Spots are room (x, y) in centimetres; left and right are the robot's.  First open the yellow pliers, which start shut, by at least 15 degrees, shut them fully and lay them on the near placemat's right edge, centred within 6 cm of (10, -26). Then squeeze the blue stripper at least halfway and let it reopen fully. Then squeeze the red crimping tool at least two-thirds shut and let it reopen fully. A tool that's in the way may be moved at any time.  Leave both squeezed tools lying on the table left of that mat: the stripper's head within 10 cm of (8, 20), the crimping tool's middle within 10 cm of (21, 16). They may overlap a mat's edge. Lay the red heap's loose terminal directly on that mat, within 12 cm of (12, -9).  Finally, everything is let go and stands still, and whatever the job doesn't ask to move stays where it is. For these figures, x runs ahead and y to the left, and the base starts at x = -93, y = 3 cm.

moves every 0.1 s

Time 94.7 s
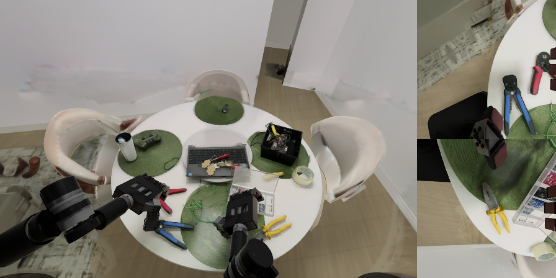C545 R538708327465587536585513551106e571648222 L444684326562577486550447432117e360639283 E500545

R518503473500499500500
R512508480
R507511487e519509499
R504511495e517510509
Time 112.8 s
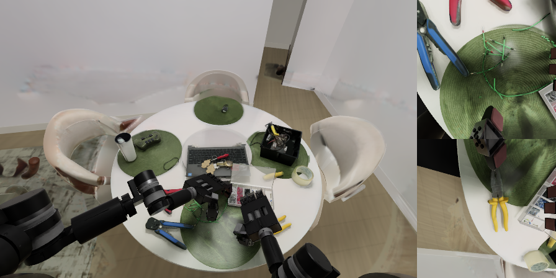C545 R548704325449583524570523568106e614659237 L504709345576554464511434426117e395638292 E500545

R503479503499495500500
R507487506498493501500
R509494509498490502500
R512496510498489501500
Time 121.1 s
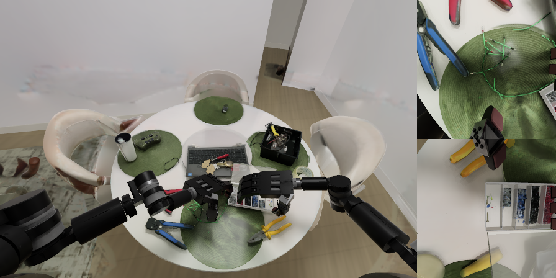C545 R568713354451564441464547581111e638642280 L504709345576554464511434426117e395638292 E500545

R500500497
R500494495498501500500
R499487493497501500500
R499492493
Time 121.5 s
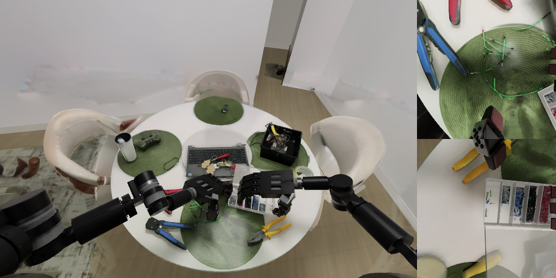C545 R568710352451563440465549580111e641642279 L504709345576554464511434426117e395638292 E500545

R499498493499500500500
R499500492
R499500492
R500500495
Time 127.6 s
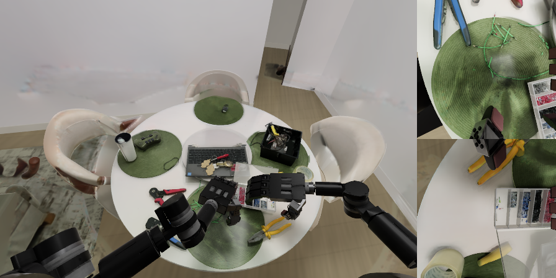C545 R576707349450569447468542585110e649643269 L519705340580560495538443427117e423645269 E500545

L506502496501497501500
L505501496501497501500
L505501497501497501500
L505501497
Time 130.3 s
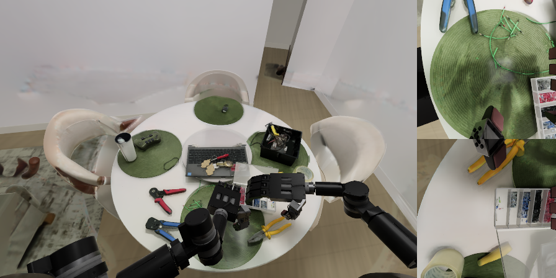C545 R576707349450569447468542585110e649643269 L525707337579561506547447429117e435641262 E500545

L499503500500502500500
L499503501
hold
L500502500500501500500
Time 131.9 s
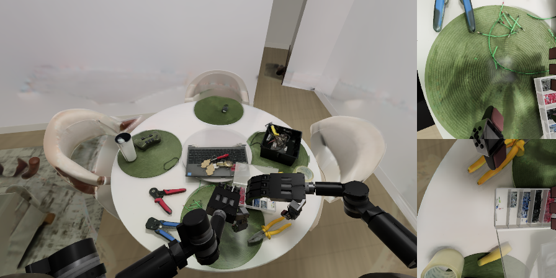C545 R576707349450569447468542585110e649643269 L524711337579561503544447428117e434642261 E500545

L500503500
hold
L499501500
L499502500
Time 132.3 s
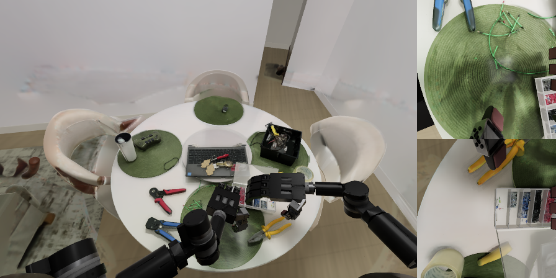C545 R576707349450569447468542585110e649643269 L524712337579561503544447428117e434642261 E500545

L500503500
L500503500
hold
L500500500
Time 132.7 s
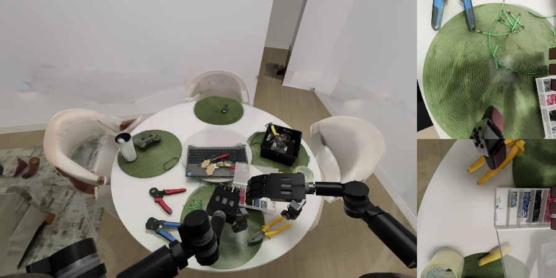C545 R576707349450569447468542585110e649643269 L524713337579561503544447428117e434642261 E500545

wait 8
L500501500
hold
hold
L500501500
hold
hold
hold
L500501500
hold
hold
hold
L500501500
hold
hold
R499502501
R498503503500499502500 L500501500
R496504506501499504500
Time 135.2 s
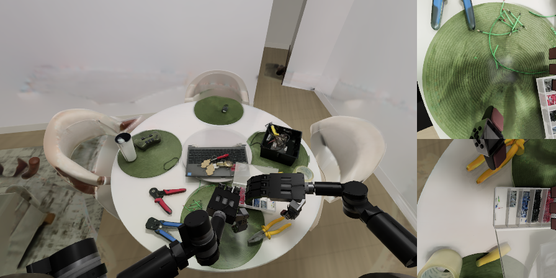C545 R575708350449568447466541585110e647644270 L524713337579561503544447428117e435641261 E500545

R495506508501500504500
R495506507500499504500 L500501500
R495506507500499504500
R495506506
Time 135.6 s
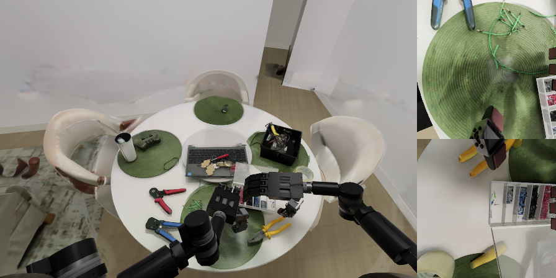C545 R573711353446566447463538585110e642644273 L524713337579561503544447428117e435641261 E500545

R496506505499500501500
R498505504 L500501500
R498503503499500501500
R499502501
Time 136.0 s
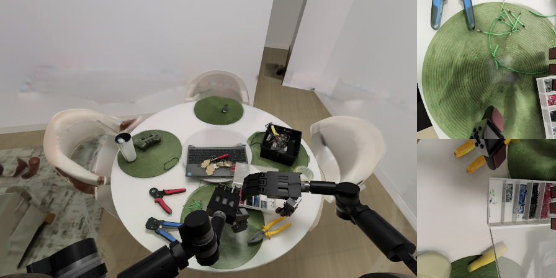C545 R572712355445564446462538584110e639644276 L524713337579561503544447428117e435641261 E500545

hold
L500501500
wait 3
R499502500 L500501500
R499505500499500500500
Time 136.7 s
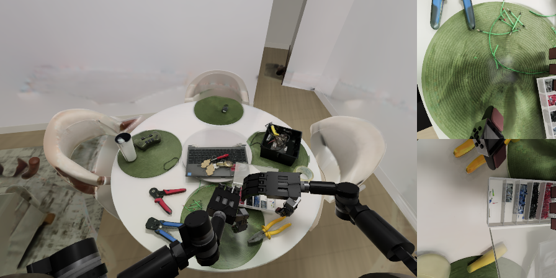C545 R572713355445564446462539584110e639644276 L524713337579561503544447428117e435641261 E500545

R499506500
R499505501499500500500
R499504500498500500500 L500501500
R499503499498500500500
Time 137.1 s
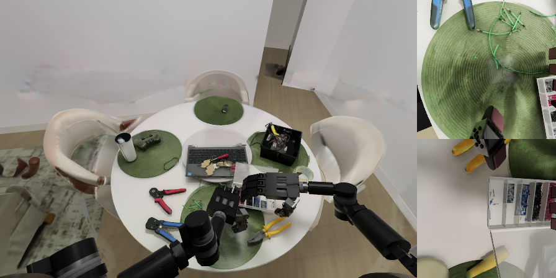C545 R572715355445563445462541583110e637644277 L524713337579561503544447428117e435641261 E500545

R499502498498500501500
R499501497498500501500
R499500497 L500501500
R499500497498500500500
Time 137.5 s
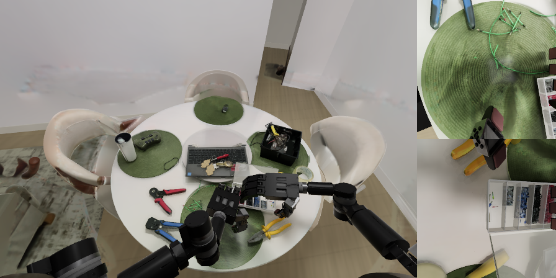C545 R571715354444561443462542582110e636644278 L524714337579561503544447428117e435641261 E500545

R500501498
R500500498
L500501500
hold
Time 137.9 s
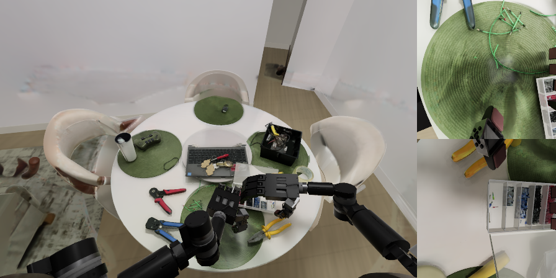C545 R571715353445560442462543582110e636644277 L524714337579561503544447428117e435641261 E500545

hold
hold
L500501500
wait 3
R500499499
R499496497500501500500 L499501500
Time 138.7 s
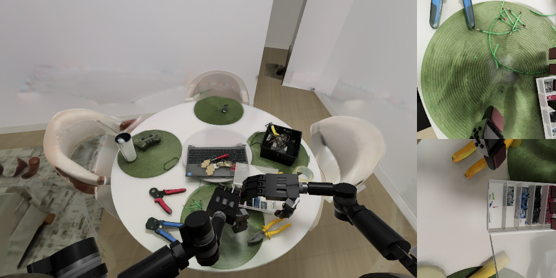C545 R571715353444560443462543582110e637644277 L524714337579561503544447428117e435641261 E500545

R499497498
hold
L500501500
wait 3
R500498498 L500501500
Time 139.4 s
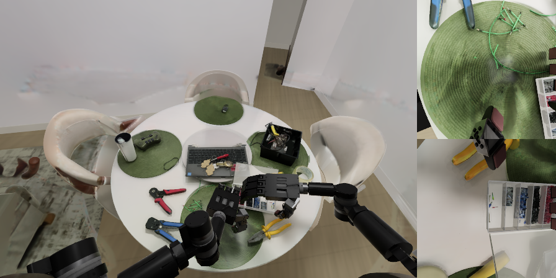C545 R571714352444560443463543582110e638645276 L524714337579561503544447428117e435641261 E500545

R499496496500501500500
R499496494
R499497493
R500499496
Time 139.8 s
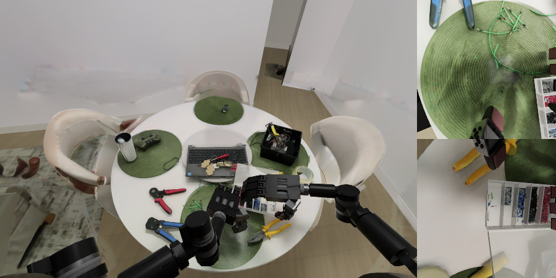C545 R571713350444560443463543582110e640645273 L524714337579561503544447428117e435641261 E500545

hold
hold
L500501500
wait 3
L500501501
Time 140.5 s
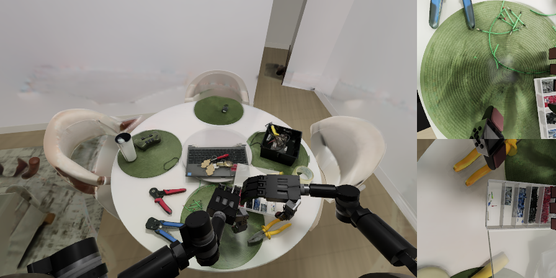C545 R571713350444560443463543582110e640645273 L524714337579561503544447428117e435641262 E500545

L500501502
L500501502
L501500502
hold
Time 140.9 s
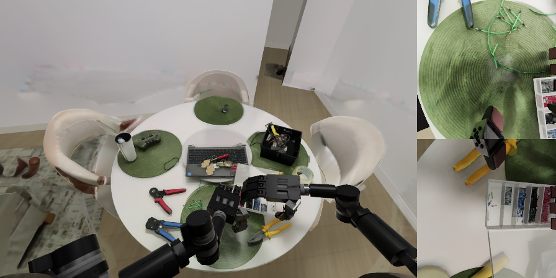C545 R571713350444560443463543582110e640645273 L525714338579561503544447428117e435641263 E500545

hold
hold
hold
hold
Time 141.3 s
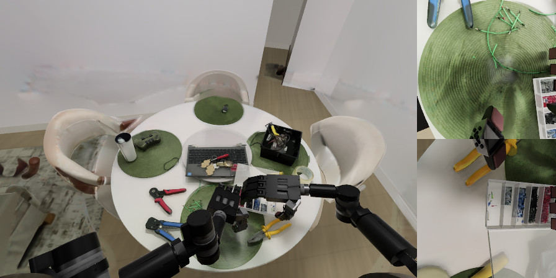C545 R571713350444560443463543582110e641645273 L525714338579561503544447428117e435640264 E500545

hold
R499500499
R499499498
hold
hold
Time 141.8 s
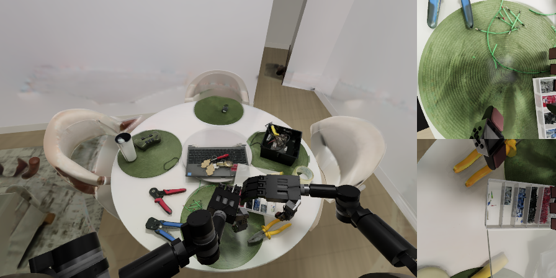C545 R570712349444560443463543582110e641645272 L525714338579561503544447428117e435640264 E500545

hold
hold
R500500499
R500500498
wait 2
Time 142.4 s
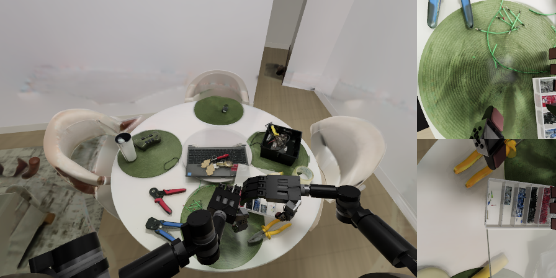C545 R570712349443560443463543582110e641645272 L525714338579561503544447428117e435640264 E500545

hold
hold
R499499500
R499499499
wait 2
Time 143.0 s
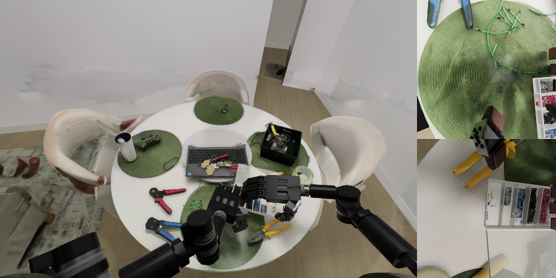C545 R570712349444560443463543582110e641646272 L525714338579561503544447428117e435640264 E500545

hold
hold
hold
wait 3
R502499495500502500500
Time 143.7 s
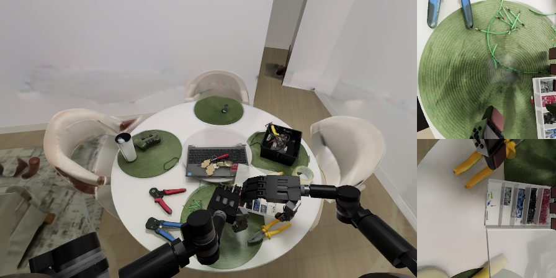C545 R570712348443560444464543583110e642646270 L525714338579561503544447428117e435640264 E500545

R504498489500504499500
R506498483501504499500
R507498480501504500500
R509501479
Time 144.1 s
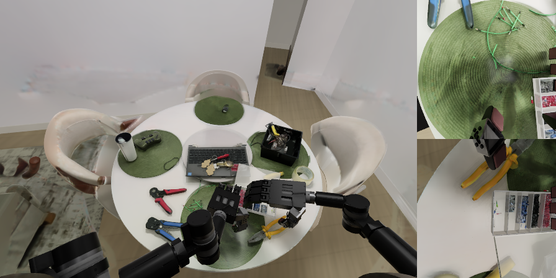C545 R573711341440561448469543585111e648647261 L525714338579561503544447428117e435640264 E500545

R511502480
R508506487
R504509493
R501509497
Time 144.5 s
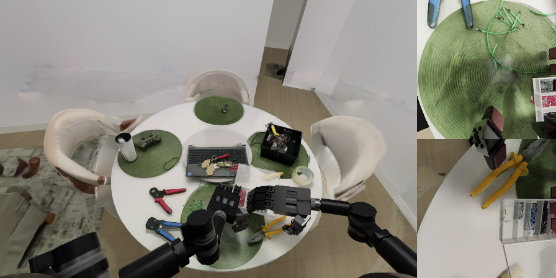C545 R576713336440561448470543585111e650648256 L525714338579561503544447428117e435640264 E500545

R500508500
R500505503 L499501501
R500502505500499500500 L498501502
R500500508500497500500 L497500503e501502494
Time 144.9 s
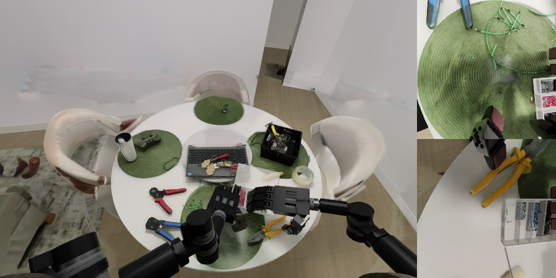C545 R576715338441561447468543585111e649648258 L524714339579561503544447428117e435640264 E500545

R500500510500497500500 L497500504e501502493
R501500510500497500500 L497501503
R501500509500497500500 L497501504
R500500508500498500500 L497501503
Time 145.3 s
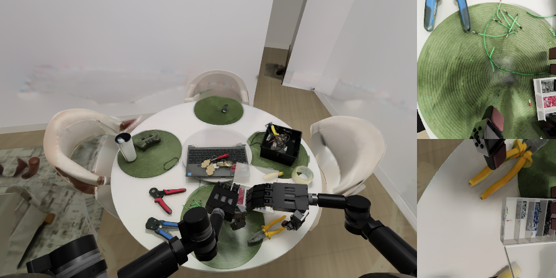C545 R576715342443561444465543583110e646647264 L523714340579561503544447428117e435641263 E500545

R500499507500498500500 L497500502
R500499504 L499500502
Re495502500 L500501501
Re495502499
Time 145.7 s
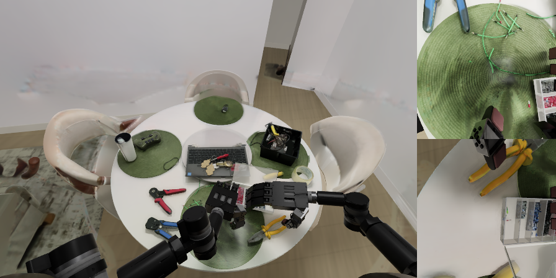C545 R577715343444561443463543582110e645647266 L523714341579561503544447428117e434641263 E500545

hold
hold
hold
hold
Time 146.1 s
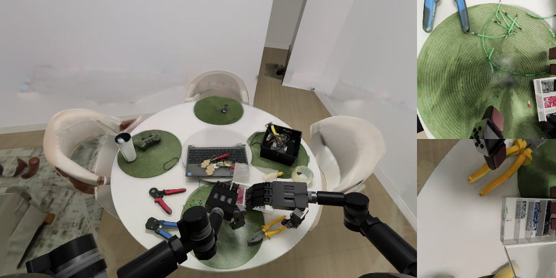C545 R576715343444561443463543582110e645647266 L523714341579561503544447428117e434641263 E500545

hold
L500497499
L500495499
L500491500
L500487500
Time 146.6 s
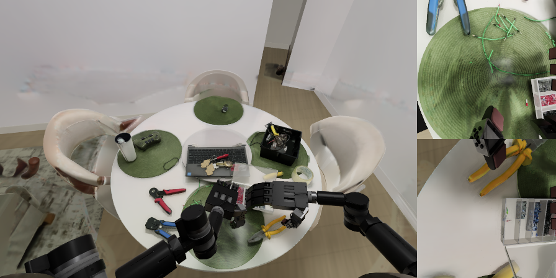C545 R576715343444561443463543582110e645647266 L523711340579561503544447428117e433642263 E500545

R500499498 L498482499
R500497497 L497480498
R500490497 L489478496
R500483498 L481476495
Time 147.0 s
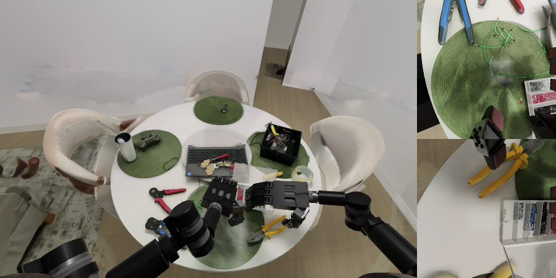C545 R576711342444560443463543582110e647646264 L519702339579562503544447428117e428645262 E500545

R502478495 L473479495
R503475491 L467481494e465514502
R506472484 L464481494e463513503
R507470479 L465482495
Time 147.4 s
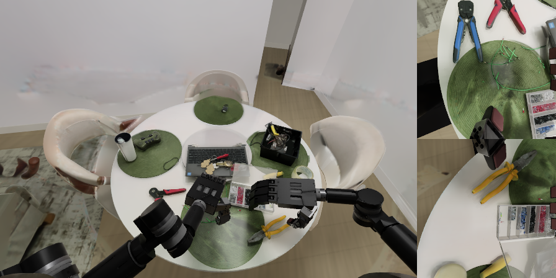C545 R577699336444560443463543582110e654644260 L505693337579561503544447428117e415650262 E500545

R507477483 L474486495
R504483488 L482491497
R502492494e502501493 L491496499
Re497503497
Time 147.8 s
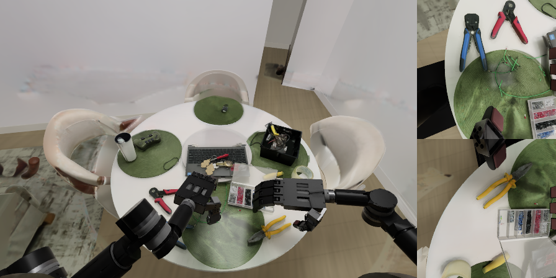C545 R579694332444561443463543582110e659643255 L498689336579561503544447428117e408652261 E500545

hold
hold
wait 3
R500504502 L501496504500501500500
R499507504 L502492509500502501500
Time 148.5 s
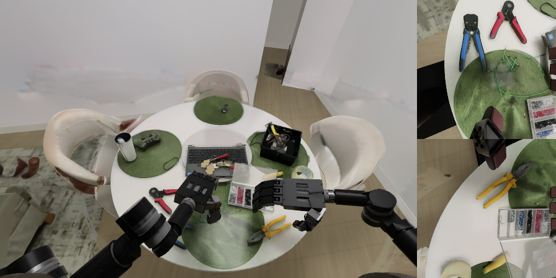C545 R579695333444561444463543582110e658644256 L499688337579562502544447427117e408652263 E500545

R498507504 L502492510501502501500
R498507504 L502492510501502500500
R498508504 L502492511500502500500e494492524
R498508504 L502491511500502501500e494490527
